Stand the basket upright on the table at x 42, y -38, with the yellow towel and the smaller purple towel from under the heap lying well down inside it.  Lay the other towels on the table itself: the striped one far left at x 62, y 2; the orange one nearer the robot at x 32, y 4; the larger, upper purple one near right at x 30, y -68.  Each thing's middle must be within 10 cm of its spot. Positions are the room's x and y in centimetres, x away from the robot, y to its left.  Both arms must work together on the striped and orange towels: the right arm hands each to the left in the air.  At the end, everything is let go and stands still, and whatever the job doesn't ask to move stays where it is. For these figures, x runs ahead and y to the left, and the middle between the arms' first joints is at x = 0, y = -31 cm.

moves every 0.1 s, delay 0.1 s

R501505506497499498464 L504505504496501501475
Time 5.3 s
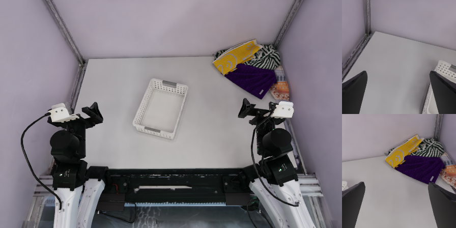C561 R575658350513488598599507488086 L415655347483492598597483516085

R502509512493498496464 L508509508493503501475
R504517522487496492474 L514517515486505502481
R500523530483492490500 L518522519482506504500
R497523534481488488500 L520522521479506505500
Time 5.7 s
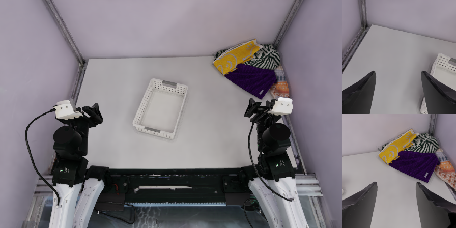C561 R580665355516499599599501484051 L419662351488505599598486512061

R495518535482485487500 L522518520480507505500
R494513535483484486500 L520514520480506505500
R496510536484484486500 L520514520481506504500
R495501525490487489500 L514505513487504502500
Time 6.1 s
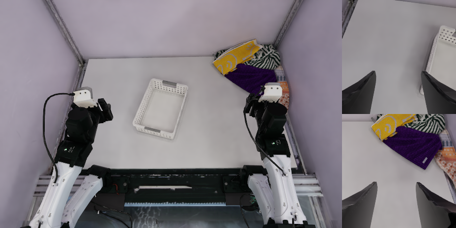C561 R581675365509521597599489493051 L426671358495527596599493507061

R498501525491489488500 L515506513487505502500
R500503526489489487500 L518507514486506501500
R503504533487489485500 L524508519484508501500
R506510538484489485500 L529512523481509501500
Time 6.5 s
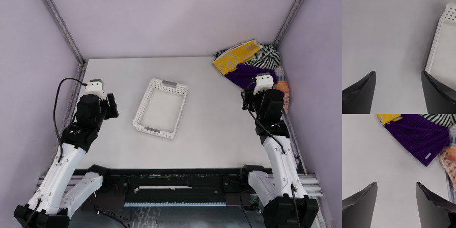C561 R581682375502538592597478507051 L431678364497547588600500503061

R504507526489491488500 L522509515486508500500
R504507524489491488500 L522509514486508500500
R505503527489491487500 L522506513486508499500
R504498525492492490500 L519497513491506499500
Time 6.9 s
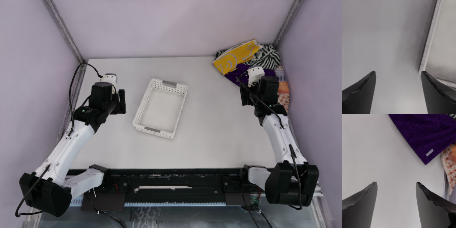C561 R583689382500553585594471517051 L436687368501563577600503497061

R505507527489492489500 L522505517488507500500
R507511525486492488500 L523511514485508500500
R505503523490494490500 L519503513489507500500
R507507527488493488500 L522507516486508500500
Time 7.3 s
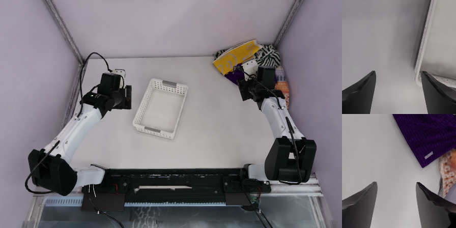C561 R585695392500566575590467529051 L442692375504576565599503491061

R507512525486493487500 L523510513484509501500
R505504522489493489500 L519503512488507500500
R504510525487493488500 L522509514485508501500
R503513523484492487500 L522513511482509502500
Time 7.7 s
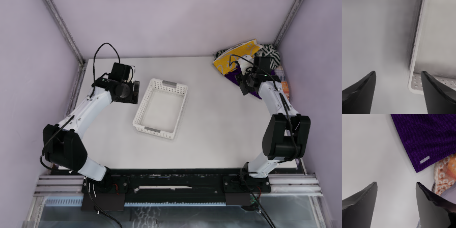C561 R588700398503574567586464537051 L447697379505584554599503485061

R505515533481491485500 L526513517480510502500
R506521535479490485500 L527518518478511502500
R504515519483492488500 L518512505483508501500
R504514515483492488500 L513506500486507501500
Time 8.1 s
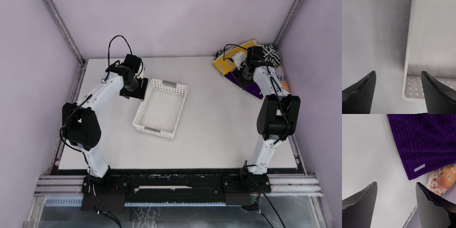C561 R590707410508584554579462549051 L454705387506593536597503478061

R504510514483492488500 L510500496489506500500
R502505518486492489500 L510495499492505500500
R502510515486493490500 L508496499494504499500
R501511505485494491500 L505496494496503499500
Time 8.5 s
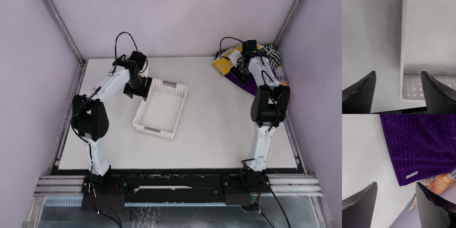C561 R592712417513590543572462558051 L456707389506596527597501474061

R501506506487494491500 L504493494497503499500
R501504506489495492500 L504491496
R499502501490495494500 L504491497
R499501500491496495500 L504491498
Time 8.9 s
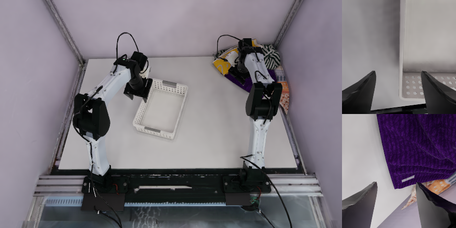C561 R593717421518593533567464565051 L456708387506597523596501473061

R498499499492496495500 L504492499
R498499500492496495500 L503496499
R497500500492496495500 L501499499
R497501500492496495500
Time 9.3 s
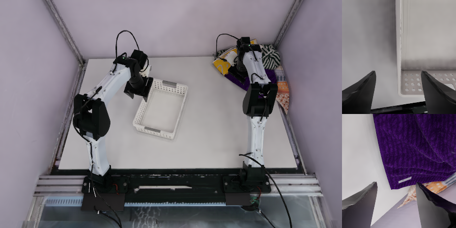C561 R594717423520594529566465567051 L457706387507597524596500471061

R497501496493496496500
R497499492493497497500
R496496490494497498500
R496494494497497498500
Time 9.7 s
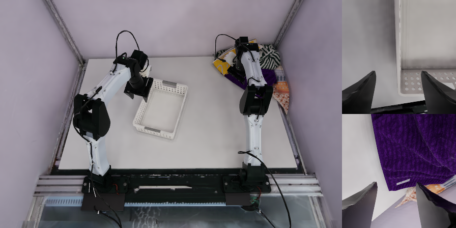C561 R595719424521594526564467569051 L457706387507597523596500471061

R496496494497497498500
R496496494497498498500
R496492497
R496491499
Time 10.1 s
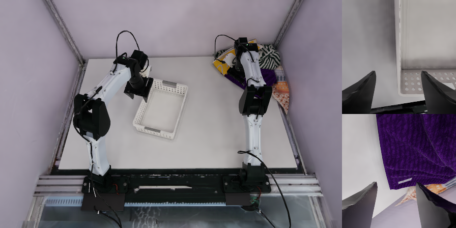C561 R594720423522595523563468571051 L457706387507597523596500471061

R498494501
hold
R502501500
R502505500
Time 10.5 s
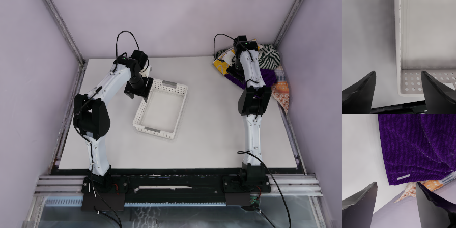C561 R593716423522594525562467571051 L457706387507597523596500471061

R501507500
R501506500
R501506500
R501505500
R501503500
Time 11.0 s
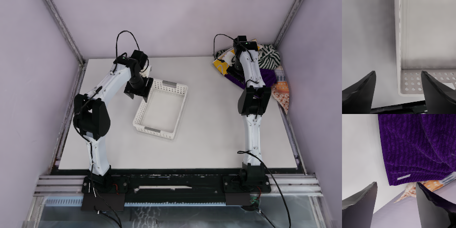C561 R593717423522595524562468572051 L457706387507597523596500471061

R501502500
hold
R501497502
R501494503
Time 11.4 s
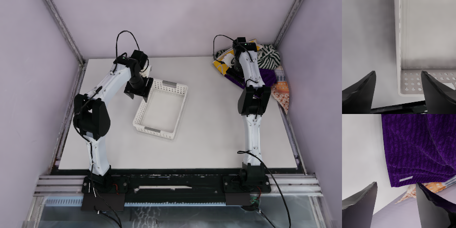C561 R593719422522595522562469572051 L457706387507597523596500471061

R501494502
R501494502
R501495502
R500495502
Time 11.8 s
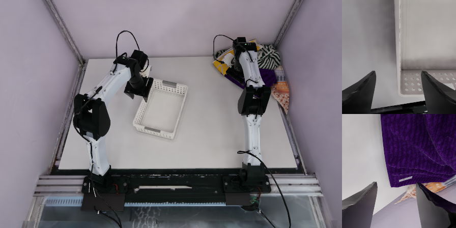C561 R593719423522595522562469572051 L458706387507597523596500471061

R504504501502499500500 L500507501
R508516499500498500500 L501515503
R513530497499496500500 L501527505500499500500
R515524504504495500500 L501536504
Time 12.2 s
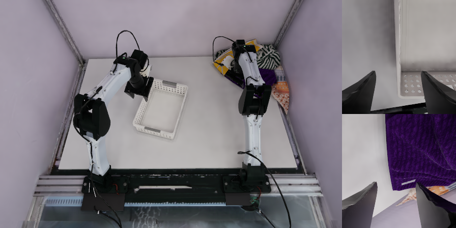C561 R594727420523596518561472574051 L458707389508596526596499471061

R515512509507496501500 L499537501498499501500
R510505512509497501500 L500534502
R504501513509497501500 L500528503
R500503508507497501500 L500525503
